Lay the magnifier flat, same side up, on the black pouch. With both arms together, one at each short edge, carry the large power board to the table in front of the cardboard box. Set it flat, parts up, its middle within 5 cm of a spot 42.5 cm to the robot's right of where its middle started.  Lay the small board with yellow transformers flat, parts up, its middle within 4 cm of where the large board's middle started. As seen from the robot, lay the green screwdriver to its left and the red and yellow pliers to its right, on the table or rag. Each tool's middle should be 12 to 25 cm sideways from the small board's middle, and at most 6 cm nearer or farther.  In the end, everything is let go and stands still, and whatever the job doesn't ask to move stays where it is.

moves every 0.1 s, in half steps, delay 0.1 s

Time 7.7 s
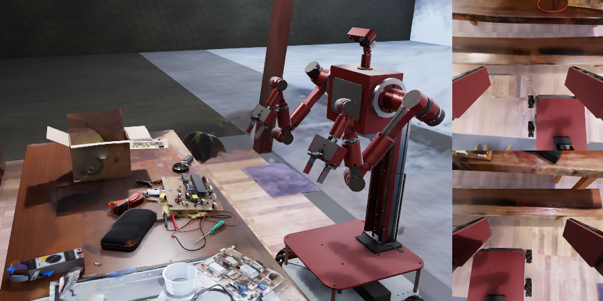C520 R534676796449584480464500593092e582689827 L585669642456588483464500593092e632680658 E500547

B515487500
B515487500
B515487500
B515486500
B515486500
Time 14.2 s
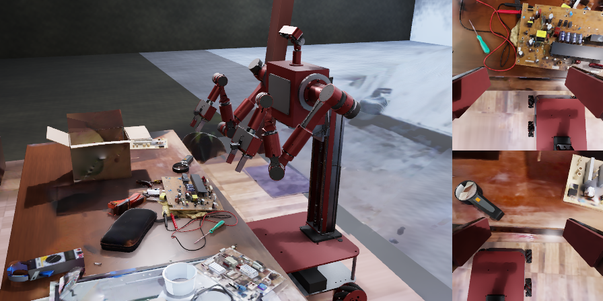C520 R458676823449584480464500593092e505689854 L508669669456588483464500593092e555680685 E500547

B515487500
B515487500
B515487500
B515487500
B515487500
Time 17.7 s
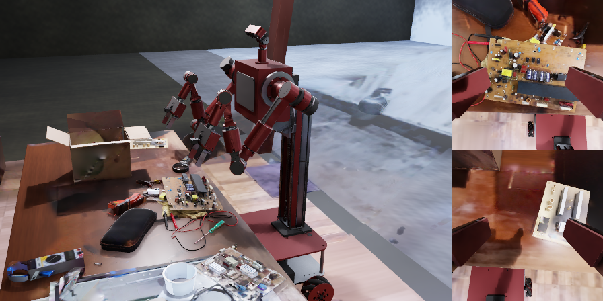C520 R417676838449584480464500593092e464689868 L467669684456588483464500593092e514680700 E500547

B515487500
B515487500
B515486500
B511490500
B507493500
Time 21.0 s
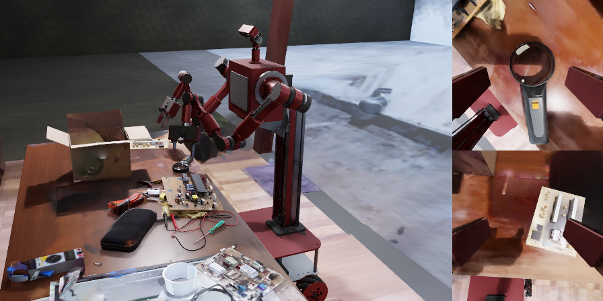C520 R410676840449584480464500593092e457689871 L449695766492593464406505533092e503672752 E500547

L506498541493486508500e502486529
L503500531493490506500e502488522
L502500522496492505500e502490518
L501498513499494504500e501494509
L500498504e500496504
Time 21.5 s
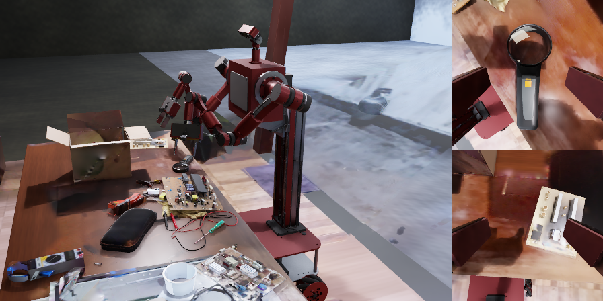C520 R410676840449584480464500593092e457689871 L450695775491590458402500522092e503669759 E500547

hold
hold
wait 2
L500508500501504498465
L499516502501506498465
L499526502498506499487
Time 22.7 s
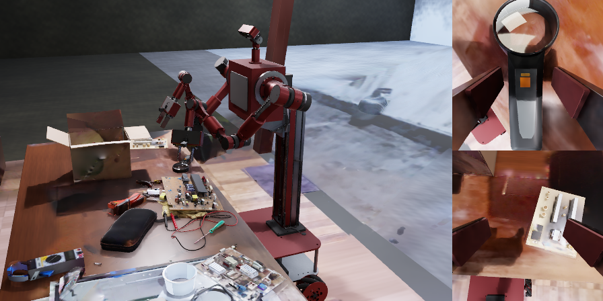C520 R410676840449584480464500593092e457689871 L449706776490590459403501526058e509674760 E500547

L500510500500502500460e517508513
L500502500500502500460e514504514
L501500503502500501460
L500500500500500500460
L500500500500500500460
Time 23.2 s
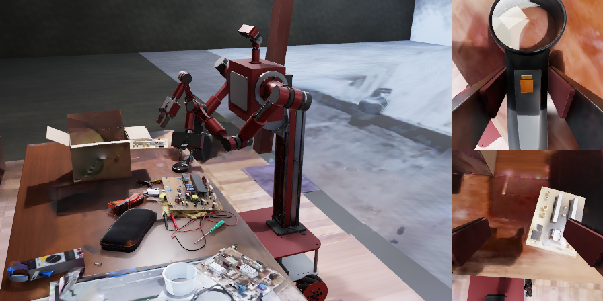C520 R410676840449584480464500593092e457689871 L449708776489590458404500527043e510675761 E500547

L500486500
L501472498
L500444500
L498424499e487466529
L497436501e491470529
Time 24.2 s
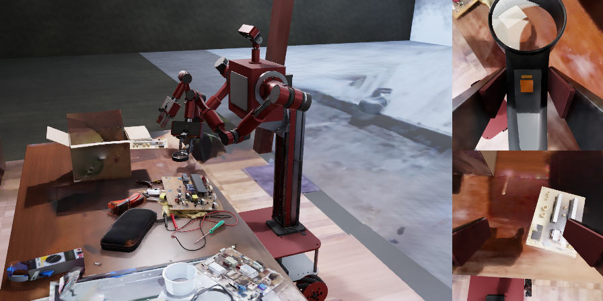C520 R410676840449584480464500593092e457689871 L450693776489590459404501527043e507669765 E500547

L499482491
L496466483
L486462437
L489478444
L495496479
hold
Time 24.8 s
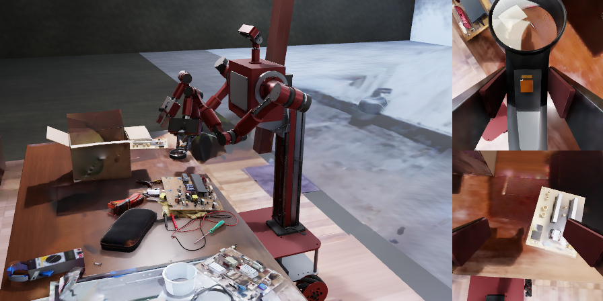C520 R410676840449584480463500593092e457689871 L448686767489590458404500526043e504669761 E500547

hold
hold
L494498483500502500528
L488498465500502500528
L477498427500500500519
L467498397
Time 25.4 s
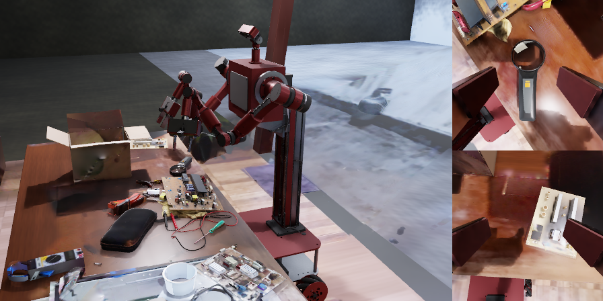C520 R410676840449584480464500593092e457689871 L446687762489590459404501528071e503669757 E500547

L464498377500500500460
L464498371500502500460
L467498368500504500460
L472496367499504502466
L474496366497504501485e493504412
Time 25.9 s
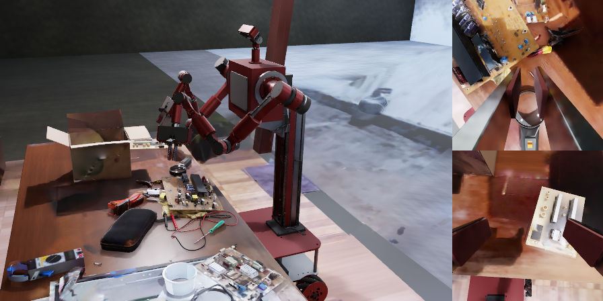C520 R410676840449584480464500593092e457689871 L436686727488591460405501531000e498671732 E500547

L475496364
L476496367500504500500
L476496367
L477496365500504500500
L477494365500506500500
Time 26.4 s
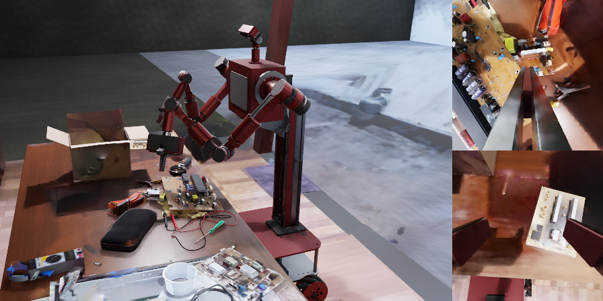C520 R410676840449584480464500593092e457689871 L430686692486591460406501535000e497670709 E500547

L477494365
L474494366499504502500
L474494366
L477496365500504500500
L479494365500506500500
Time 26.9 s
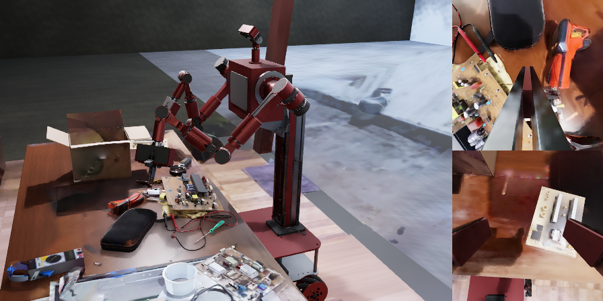C520 R410676840449584480464500593092e457689871 L423685657484591461408501540000e499663687 E500547

L479494365
L478498367500504500500
L477498371500506500500
L480516385
L482534401499502502500
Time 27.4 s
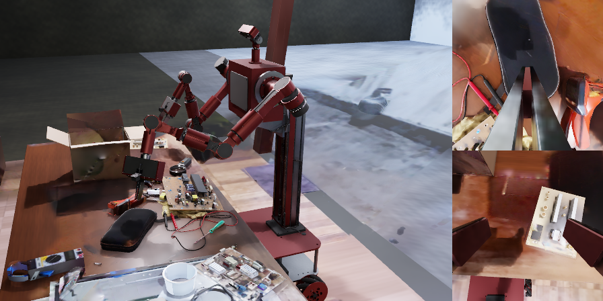C520 R410676840449584480464500593092e457689871 L417686623482590461410501544000e500652672 E500547

L489540440
L497544473
L500534489
L501524498
L500510500500500500540
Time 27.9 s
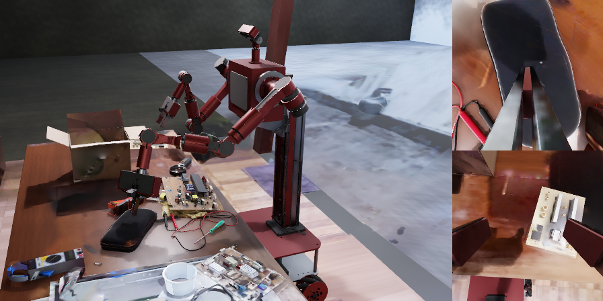C520 R410676840449584480463500593092e457689871 L416696614482590461411501545000e501649668 E500547

L500502500500500500540
L500500500500500500540
L500500500501500498530
L500498500500500500516
hold
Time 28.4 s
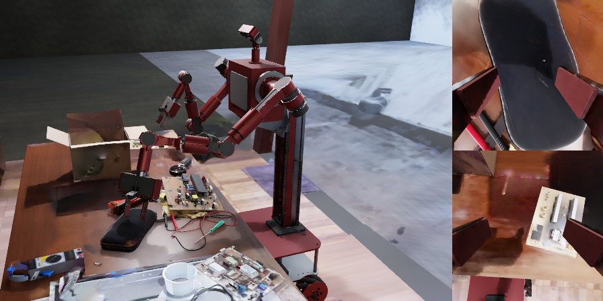C520 R410676840449584480463500593092e457689871 L416697614482590461410502545071e501649669 E500547

hold
hold
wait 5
L501482503
L500462504
L505446532500500500486
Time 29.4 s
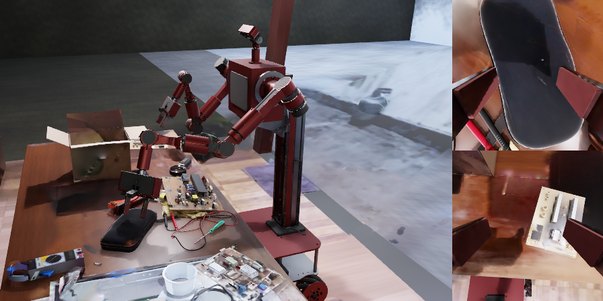C520 R410676840449584480463500593092e457689871 L417695615482591461410502544071e501650669 E500547

L510436557500498500486
L517462594500496500495
L521490624500494500500
L522506637501494498500
L525504636501496498500
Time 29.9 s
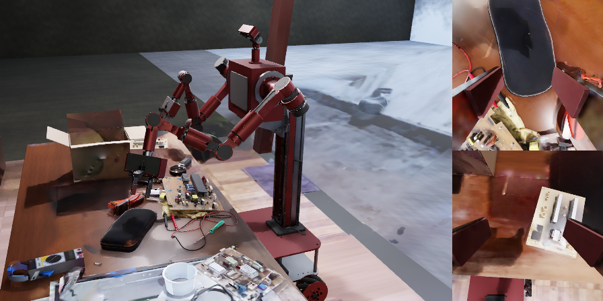C520 R410676840449584480463500593092e457689871 L421685640484590461408501540058e500657679 E500547

L524504638502496501500
L524506638502494501500
L524504638500494500500
L524504638500496500500
L524504638500496500500
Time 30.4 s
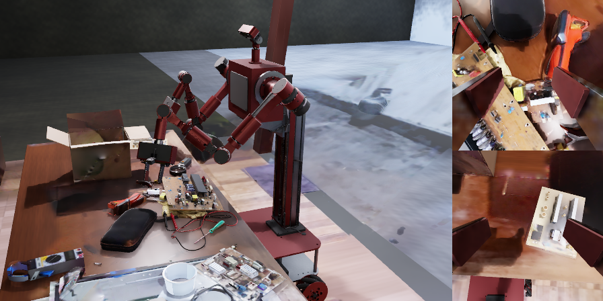C520 R410676840449584480463500593092e457689871 L427685676485591460406501535058e498667698 E500547

L522502637501494498500
L522502637501494498500e494510583
L524502638500496500500e497508585
L524502638500496500500
L524502638500494500500
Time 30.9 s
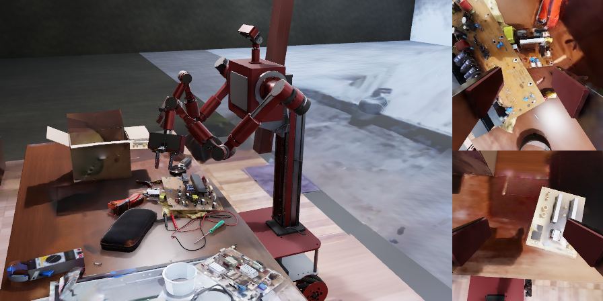C520 R410676840449584480463500593092e457689871 L433686709488590459405501530058e497671719 E500547

L527504637
L529508637502496501500
L531516636
L534524633
L537530626
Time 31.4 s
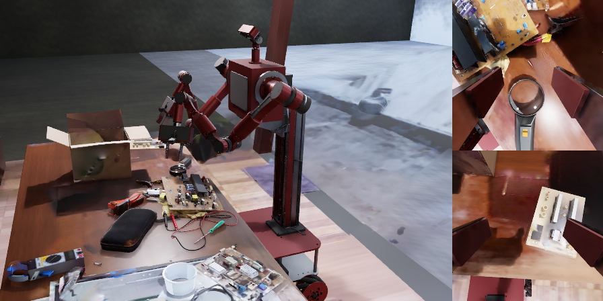C520 R410676840449584480463500593092e457689871 L441690748489591459404500526058e501672746 E500547

L538534619501500498500
L528526584
L519516552
L508508524
L502504505e508500512
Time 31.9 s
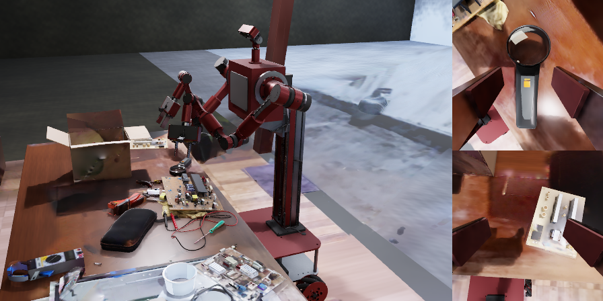C520 R410676840449584480463500593092e457689871 L448696767490591459404501526058e507673759 E500547

Le505500508
hold
hold
hold
L502516501499504502500
L502532501497508501500
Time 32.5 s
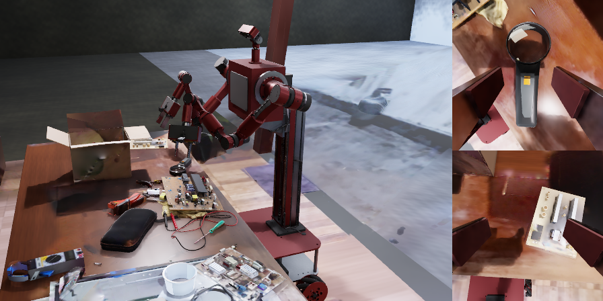C520 R410676840449584480463500593092e457689871 L447696768488591459404500527058e508674760 E500547

L503548499498506499500
L501554498
L501542498e526518510
L500528500e524512516
L501512503500500500460
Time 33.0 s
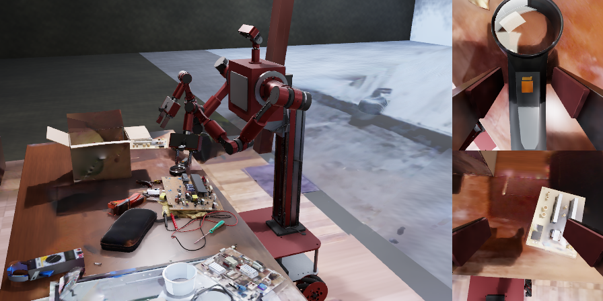C520 R410676840449584480463500593092e457689871 L447707767487590459405500530058e513679759 E500547

L502502501500500500460
L501500498500500500460
L500500500500500500460
L500500500500500500460
L500484500
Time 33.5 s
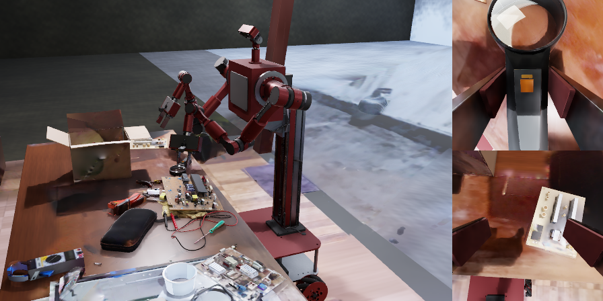C520 R410676840449584480463500593092e457689871 L447708767487590459405500530043e513679760 E500547

L500470500
L496446488
L490426475
L488440476
L490462481e488484504
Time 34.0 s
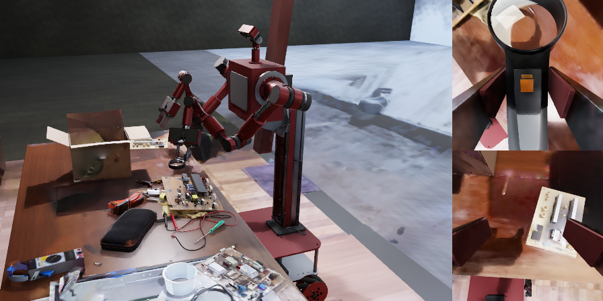C520 R410676840449584480463500593092e457689871 L446697764488590459405501530043e510675760 E500547

L495482490e498492506
L499494497
hold
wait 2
L494494483
L488488463
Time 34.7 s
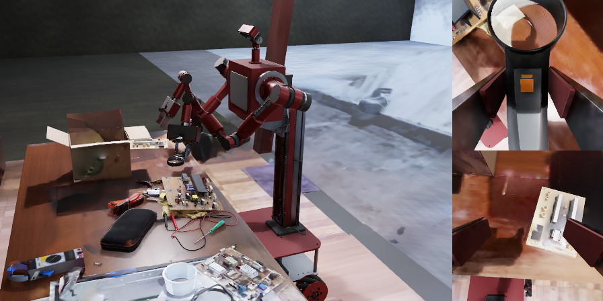C520 R410676840449584480463500593092e457689871 L445693762488590459405501530043e508673759 E500547

L478476423
L470470390
L466472371499500502490
L466478365499502502490
L468486359500504500490
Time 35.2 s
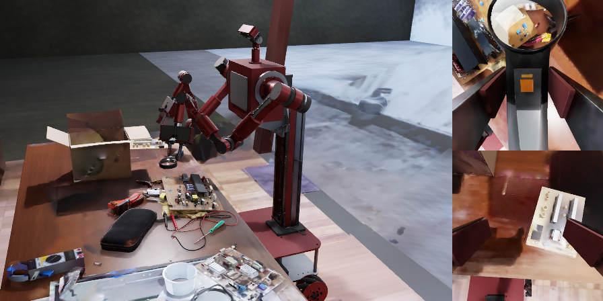C520 R410676840449584480463500593092e457689871 L439688737487590459405501531043e502673745 E500547

L473490359
L473492359499502502490
L473494359499504502490
L475496358500504500490
L475494358500504500490
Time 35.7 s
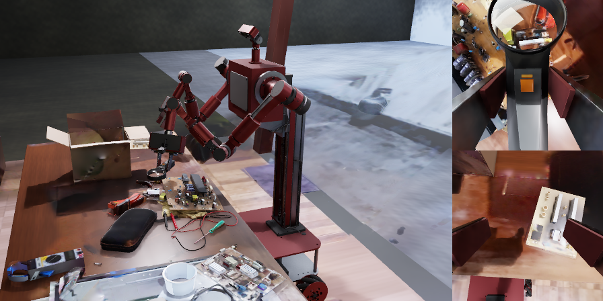C520 R410676840449584480463500593092e457689871 L431686697485591460406500535043e498672717 E500547

L475494360499504502490
L475494360499504502490
L475494358500504500490
L475494358500504500490
L477494360500504500490
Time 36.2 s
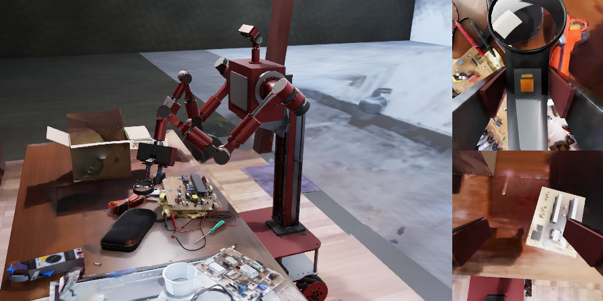C520 R410676840449584480463500593092e457689871 L425686664484591461408500540043e498666695 E500547

L477494358500504500490
L477494360e507444415
L476496362499504502490
L478512374
L482528386498502499490
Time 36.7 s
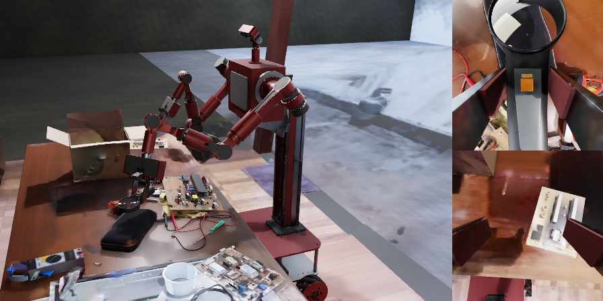C520 R410676840449584480463500593092e457689871 L418687628482591462410500544043e499654676 E500547

L489540429
L494546466
L498538489
L501524498
L500510500500500500528
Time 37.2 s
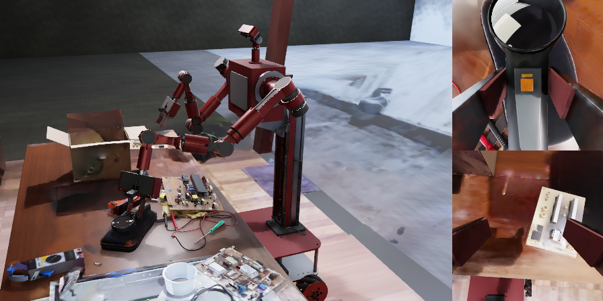C520 R410676840449584480463500593092e457689871 L417697614483591462410501544043e500649670 E500547

L500502500500500500528
L500500500500500500519
hold
hold
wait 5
R505502481497500497460 L502482501502502501500
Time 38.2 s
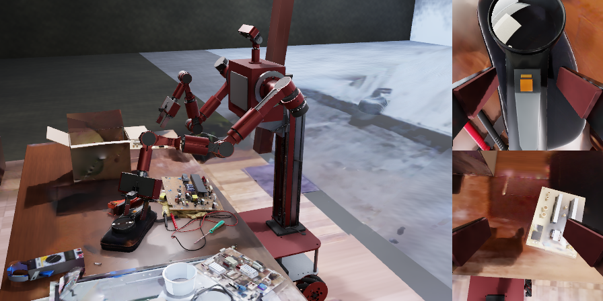C520 R410676840449584480463500593092e458689870 L417697614482591462410501544071e501650670 E500547

R512504464496500494460 L502464501
R522508425490498488468 L516442504506508502500
R532512394485496483481 L531428510511516504500
R538512378484494481493 L553450514521526508467
R540514374484494479500 L570474518527536508467
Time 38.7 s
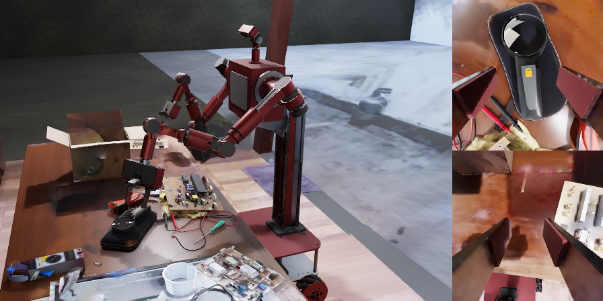C520 R415678823458586472463512592039e465688860 L420685617476592470416495553060e503650667 E500547

R538512371484494481500 L580496520528538506488
R540512372482496480500 L579502522529538507500
R540512372483496478500 L579506522529538507500
R540514372483494478500 L580504520529538509500
R540512372482494480500 L579506522529538509500
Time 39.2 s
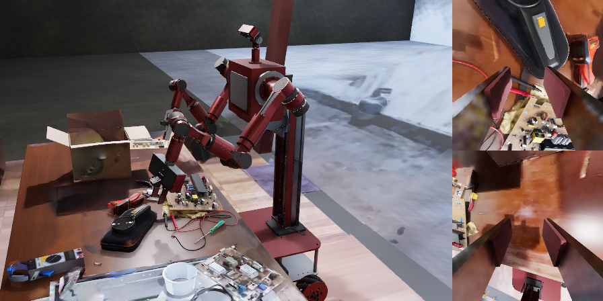C520 R426682786478587456464534587038e480682843 L442684624465593510444470577039e519658657 E500547

R540512372484496481500 L579504522529538507500
R540512372484496481500 L579504522529538507500
R540512372482494480500 L579504524529538509500
R540514372482494480500 L573514532529538509500
R540518374484496481500 L569526539529538507500e538508485
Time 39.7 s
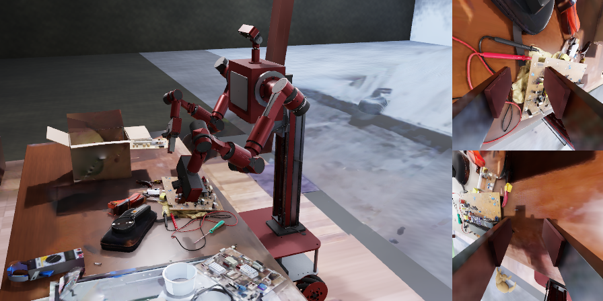C520 R436687752496582442469554578038e488675833 L463685631469583546477446581038e530661651 E500547

R533532380487496484500 L543546551522528504500
R529544385488496487500 L520562559514518503500
R517540421495498492500 L505554549508510501500
R509532454 L496538533
R501516481 L496516516
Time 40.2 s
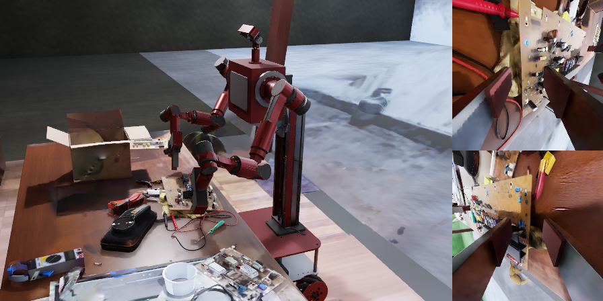C520 R442697728505577436473562573038e489669828 L469698642475575561490436576038e535667653 E500547

R501504496 L499504504
hold
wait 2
R497504490498502499500 L498508506499500502500
R496512481 L494516510
R498518478 L492524514499498502500
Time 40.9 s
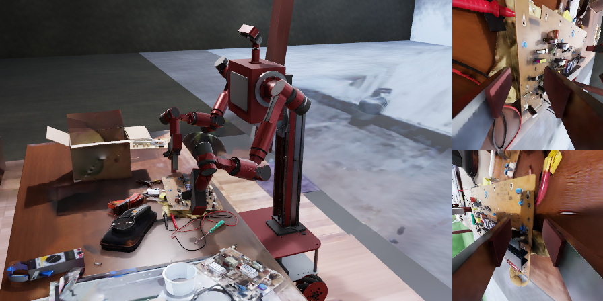C520 R442698726504577436473563573038e489668828 L468699644475575561491436576038e535669654 E500547

R499520476498502499500 L492526516
R499520480 L494524517
R500518483 L494518515
R501514487 L496514511
R502510490 L496510509
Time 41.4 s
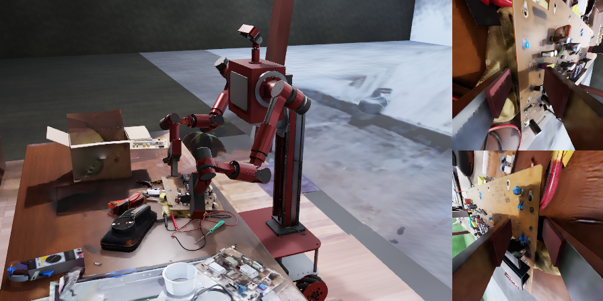C520 R442704721504576435474563573038e487667828 L466705647473575560491436576038e536673658 E500547

R500504494500500500462 L498504506498500499462
R498500499500500500462 L499502502498500499462
R500498500500500500480 L499500502500500500476
R503498499500500500480 L499498502502500501490
R501498498500500500480 L499498502502502501490
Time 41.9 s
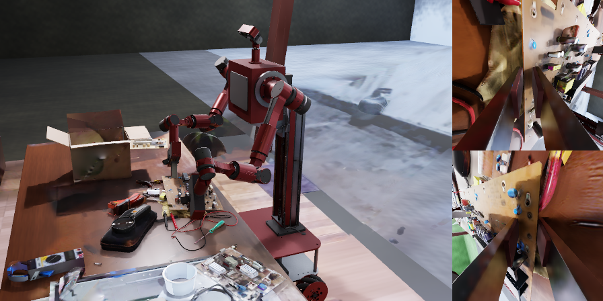C520 R442705720504576436475563573021e487667827 L466706647473577558490437577011e536674658 E500547

L499498502499502502490
R500490500 L499490502
R501480498 L499482502
R501466498 L499466502
R501454498 L499454502
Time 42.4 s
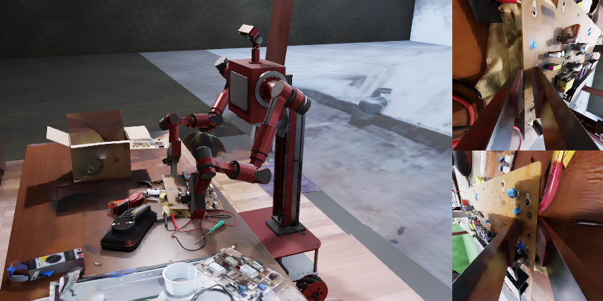C520 R442703721504577436474563574021e486666827 L467704647474577559490437577011e536673658 E500547

R503460499 L499460502
R503472499 L499472502
R501484498 L499486502
R501494498 L497494501
hold
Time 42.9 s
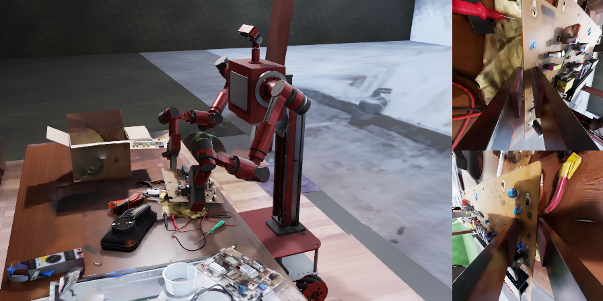C520 R441696721504577436474563573021e486665826 L467697647474576559490437577011e534672658 E500547

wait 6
R501496498
R501498498
R503498499
R503498499
R496498509 L495498513
R492498521 L492498527
R481498549 L484500554503498499491
R473500571499500497490 L475500576
R463500595500498496490 L465500602501498498491
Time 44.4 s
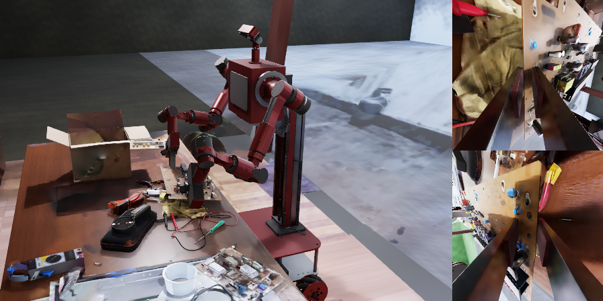C520 R439695728504577436473563573021e486668828 L464697655473576559489437577011e532675662 E500547

R457502612 L461500618
R453500617501498498490 L460500626503498499491
R453500617 L458500625
R452502619499498497490 L458498625501498498491
R452502619 L460498626
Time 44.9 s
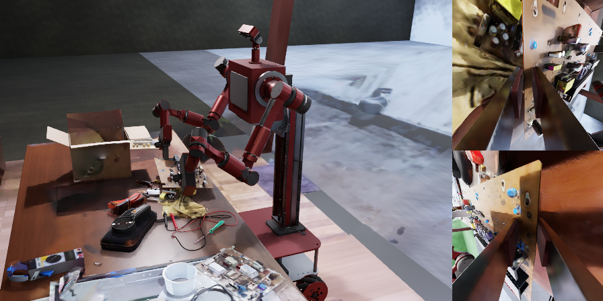C520 R427696758507577436473563573021e480678839 L454698685473577558486437577011e525684682 E500547

R452500619501500498490 L460498626
R452500619501500498490 L458498625503498499491
R452500619499498497490 L458498625
R452500619500498496490 L460498626501498498491
R450500618 L460498626501496498490
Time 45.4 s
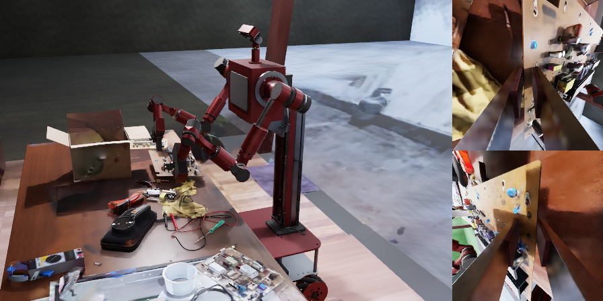C520 R413696792511576436472564571020e468684854 L442698720473577558483438576011e518688705 E500547

R450500618501500498490 L459498628
R455502611 L463502619
R458504604501498498490 L466504609503498499490
R469524574 L475520581
R479540550 L483536556
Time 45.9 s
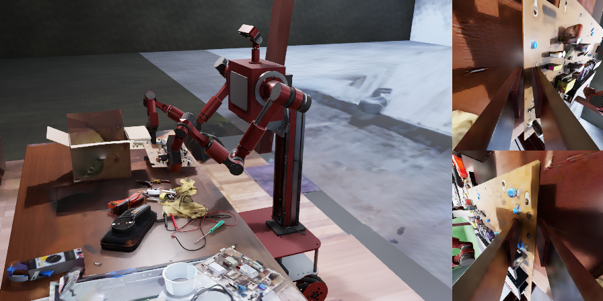C520 R403697817512576436471564571020e457687867 L433700746472577557482437576011e515688721 E500547

R491538522 L492536527
R499530508 L498530512
R502524501 L500522504
R501518498 L499516502
R501508498501500498514 L499506502500500500518
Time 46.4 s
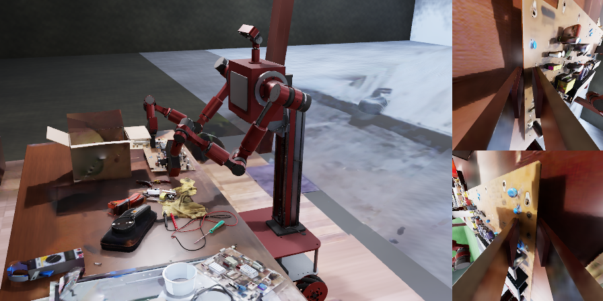C520 R401706823512576436473564572020e458690873 L431708751472577557481437575011e517690725 E500547

R503500499501500498512 L499500502500500500519
R501498498500500500505 L499498504500500500507
hold
hold
hold
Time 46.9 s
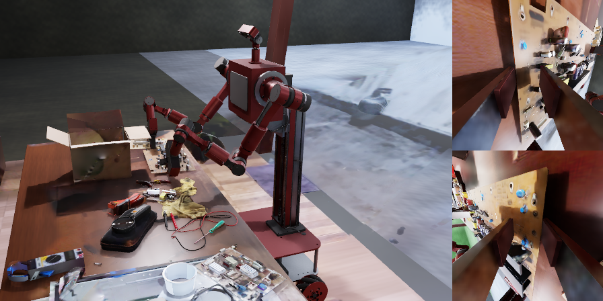C520 R402706822513576437473564572033e458690874 L431707752472577558482437575029e517690725 E500547

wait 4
R499498508 L504498491
R494496515 L506498483
R491482522 L510480474
R489466530 L512462468
R484434541 L509444454491504501520
R479408550 L506434445483508500520
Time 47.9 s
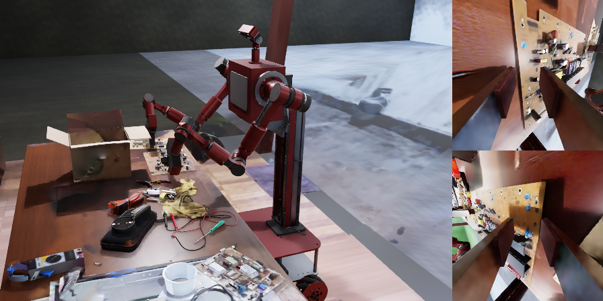C520 R400700827513576436472564571032e455688875 L433702747473577557482437576036e515689721 E500547

R481424538 L489454440466516500505
R488450525 L476482439452524501500
R495476513 L469494437446526501500
R499492504 L469496437444526500500
R500498500 L469500441446526501500
